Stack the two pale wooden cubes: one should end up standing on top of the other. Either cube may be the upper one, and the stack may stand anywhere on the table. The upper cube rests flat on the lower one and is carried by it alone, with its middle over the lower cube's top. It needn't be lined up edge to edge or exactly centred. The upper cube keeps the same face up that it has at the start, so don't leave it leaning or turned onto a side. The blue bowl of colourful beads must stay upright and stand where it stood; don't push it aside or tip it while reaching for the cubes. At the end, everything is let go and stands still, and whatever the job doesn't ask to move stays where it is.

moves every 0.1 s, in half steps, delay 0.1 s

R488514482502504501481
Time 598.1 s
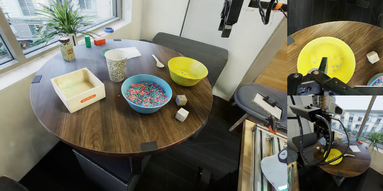C542 R571539372510599489469492405084e654475302

R474530462502508501481
R452554430505516504484
R436572404507522505494
R429582384509526506500
R430586376508528507500
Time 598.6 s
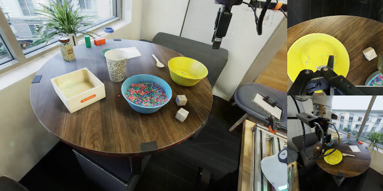C542 R563547364509599490463494407066e654475301

R433586375510528508500
R435586376509528510500
R440582384509530510500
R445578393508530507500
R454572409508530507500
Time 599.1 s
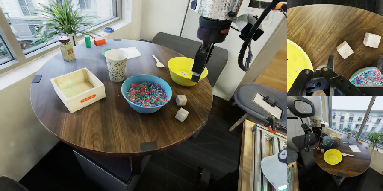C542 R549564341505600495449498414066e653475298

R459568424508530507500
R467564442506526507500
R474560456504522506500
R483550472501516503500
R489540483499510502500
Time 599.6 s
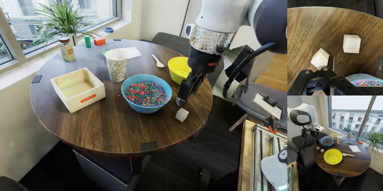C542 R542576329501600500437501422066e651475296

R493524491499506502500
R494512493
R497504492
R498502493
R498500493
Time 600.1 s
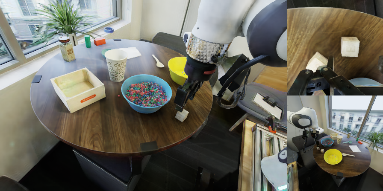C542 R541580328501600500435501424066e649475297

R498502493
R500500494
R500500496
hold
hold
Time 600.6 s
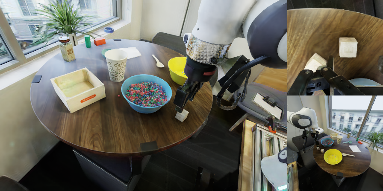C542 R541580327500600500434500425066e649475297

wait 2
R508520501
R512536503500502500500
R514548503
R514548503
R509536504
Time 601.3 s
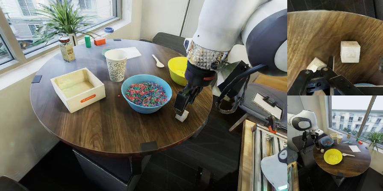C542 R542584327500600500434500425066e649475297

R505530504
R500526504
R498524506
R496524505
R496526505
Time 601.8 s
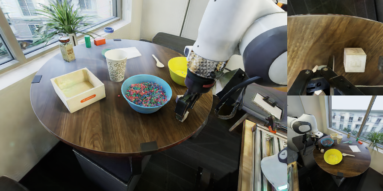C542 R543589327500600500434500425066e648475297

R496526505
R496520505
R496514505
R496508505
R498506506501500498460
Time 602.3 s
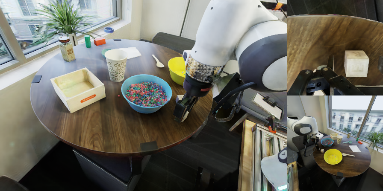C542 R543592327500600500434500425066e647475298

R498504506501500498460
R498502506500500500460
R498500506500500500460
R498500506500500500460
R498498506500500500465
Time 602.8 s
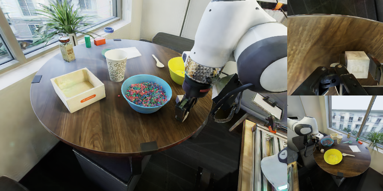C542 R543593327500600500433500425033e646475298

R499498504500500500470
R499498504500500500470
R499498502500500500470
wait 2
R500482500
R500464500
R503436503501480498490
R509414506501458498490
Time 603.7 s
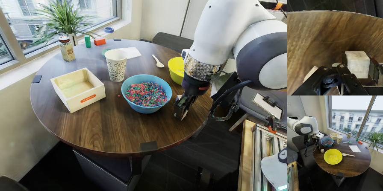C542 R542591328499600500434499425030e646475298

R515402521501442498490
R522400537501434498490
R525418551501430498490
R527438558501428498490
R526462555501428496490
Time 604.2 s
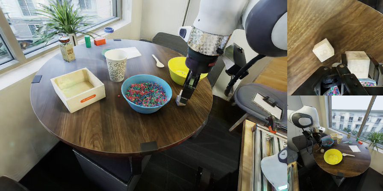C542 R542576335498600500463499407030e650475298

R523478550500426496490
R519488540500426496490
R515492532500426496490
R511496521500446496490
R508498514500468496490
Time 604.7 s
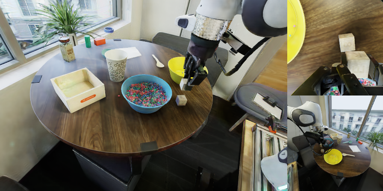C542 R545573346498600500505500400030e651475300

R505498504500482496490
R504496500500490496490
R504496495500492496490
R504496495500494496490
R505496493500494496490
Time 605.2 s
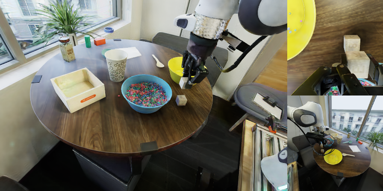C542 R545573347499600500513500401030e650475300

R507496494500494496490
R504496495
R503496497
hold
hold
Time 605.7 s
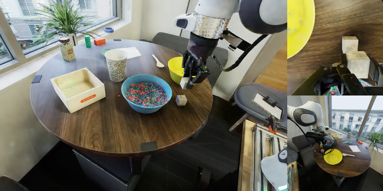C542 R545573347500600500516500401030e650475301

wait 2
R503520499
R504538500
R505550498
R504554500
R502544501
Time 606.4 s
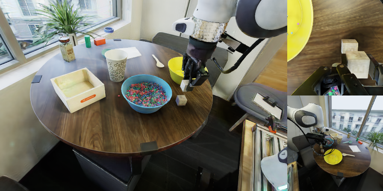C542 R546576346502600499516499401030e649475301

R500536500502500505490
R497530501502500507490
R497528501502500507490
R497528501502502505490
R498528499502502505490
